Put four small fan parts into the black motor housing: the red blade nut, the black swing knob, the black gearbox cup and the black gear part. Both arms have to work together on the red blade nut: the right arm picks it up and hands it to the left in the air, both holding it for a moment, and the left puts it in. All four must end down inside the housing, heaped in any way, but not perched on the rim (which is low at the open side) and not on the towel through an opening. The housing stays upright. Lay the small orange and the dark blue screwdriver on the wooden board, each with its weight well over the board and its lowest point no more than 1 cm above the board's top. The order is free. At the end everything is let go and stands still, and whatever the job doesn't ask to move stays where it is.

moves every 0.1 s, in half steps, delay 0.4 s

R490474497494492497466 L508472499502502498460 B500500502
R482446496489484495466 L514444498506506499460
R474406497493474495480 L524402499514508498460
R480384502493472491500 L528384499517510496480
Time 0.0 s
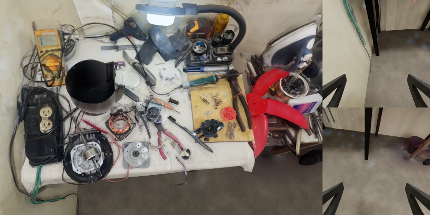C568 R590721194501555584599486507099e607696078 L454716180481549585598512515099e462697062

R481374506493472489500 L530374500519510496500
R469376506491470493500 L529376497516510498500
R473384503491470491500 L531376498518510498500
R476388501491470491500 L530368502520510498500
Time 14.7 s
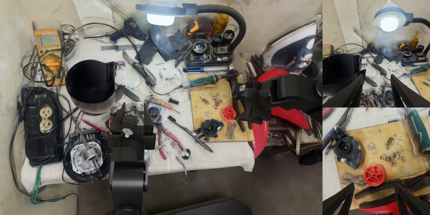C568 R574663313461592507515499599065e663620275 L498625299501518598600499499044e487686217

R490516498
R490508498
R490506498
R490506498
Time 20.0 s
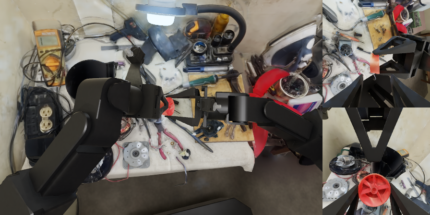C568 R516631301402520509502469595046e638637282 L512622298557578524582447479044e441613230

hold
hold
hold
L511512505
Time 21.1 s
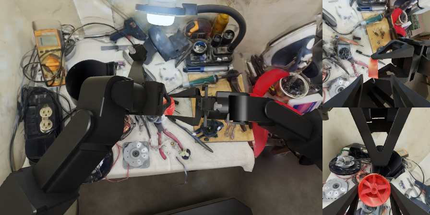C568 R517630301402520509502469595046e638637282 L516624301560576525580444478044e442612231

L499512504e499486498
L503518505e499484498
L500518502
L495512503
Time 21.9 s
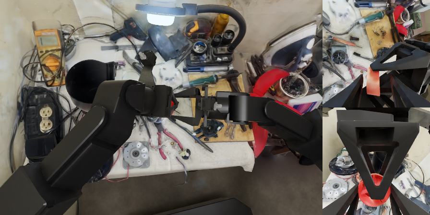C568 R517630301402520509502469595046e638637282 L519629302558578525581446478044e443609232

L501502496500502500491
L501502496500502500491
hold
hold
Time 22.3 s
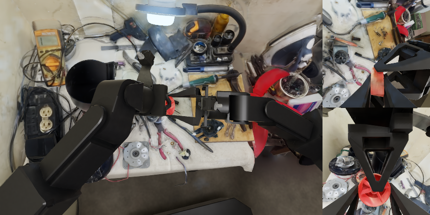C568 R517630301402519509503469595046e638637282 L518630302558578525582446479017e442609232

hold
hold
R500500500500500500521
R500498500500500500521
R500498500500500500515
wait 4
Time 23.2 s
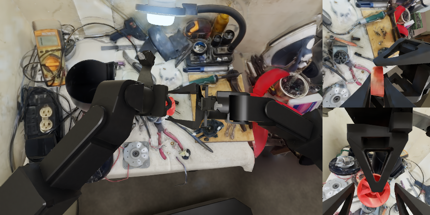C568 R517630301402519509503469595065e638637282 L518630302558578525581446478017e442609232

R529494499 L474500513496494507490
R559490495498502500500 L451498524492490515490
R555494501 L455494526495488511490
R564500509499508498500 L450486531497486512490
R568506499493508494500 L441494532494488517490e504446499
R586508499491512494500 L433492540494484519490e506434499
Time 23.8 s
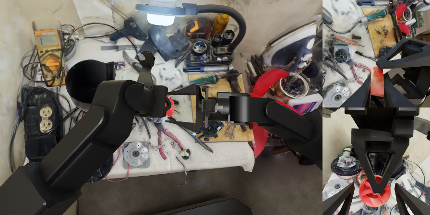C568 R519628298402519507501469595065e640637282 L515631302554581522584450481017e442607232

R561510504495510495500 L449488527495486511490
R556514499493510494500 L450492527495488511490
R566516497488514491500 L442498530492488517490
R587520497488516489500 L433488540492482519490e519442508
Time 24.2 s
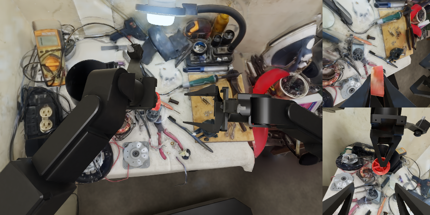C568 R532627299403522512505471596065e650635278 L506630307543587523590458488017e443601232

R559514501494512492500e547504466 L460486530497488512490e517446506
R556514499492512492500e541506466 L465486527497490512490
R564516496487514493500 L456494529492490515490
R583518497488516489500 L442492538492486519490
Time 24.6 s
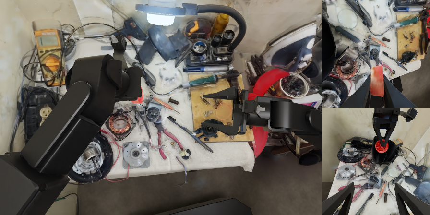C568 R543628299406528518511477597065e660634273 L494630311533592521594467497017e444593232

R561514504492512492500 L462488530497488512490e528452513
R556512499492512492500 L464488531497490512490e532448514
R566516497488516491500 L448484531493490521490
R587518497489518487500 L438486539493484521490
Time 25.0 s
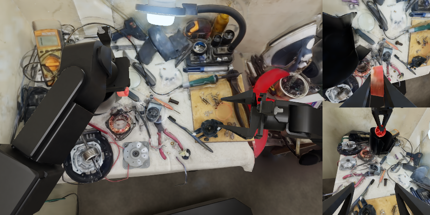C568 R555630298409535523518483597065e669633266 L485630315522596518597477504017e447586233

R560514500492512490500 L459490527497488512490
R554512498492512492500 L461488528497490512490e537464519
R566516497488514491500 L452486530494490517490e548460525
R588520500487520487500 L436478539495484523490
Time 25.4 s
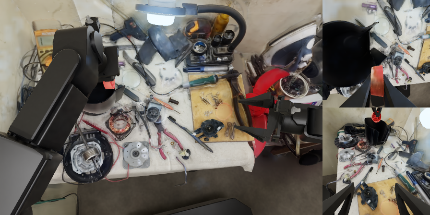C568 R566632298414542528525488596065e678629259 L477629320511598515599487511017e453579236

R561514504492514490500 L459482527499488512490
R554512496492512490500 L482488516503492505490
R567516495488514489500e533476448 L496490507e522476503
R582516498489518487500e539468437 L499490506e524472503
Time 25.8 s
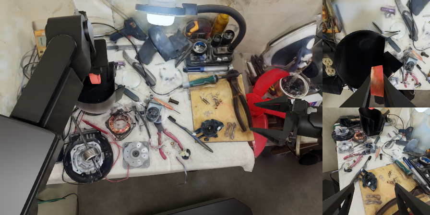C568 R578633297419549532533493594065e686624251 L468628324501599510599498517017e458575240

R559514501492514492500 L492484506500498508490
R546510498493510494500 L502484509
R542512495491508494500 L507492506
R546512498494510492500 L501496502
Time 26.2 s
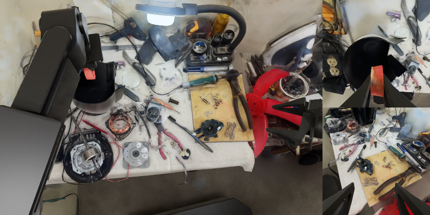C568 R589635297425556536541497591065e692619243 L465629324499600509598499520017e462573242

R539508501495510495500 L500496502
R533510499495508495500 L500496500
R527508498495506495500
R525508498495506497500
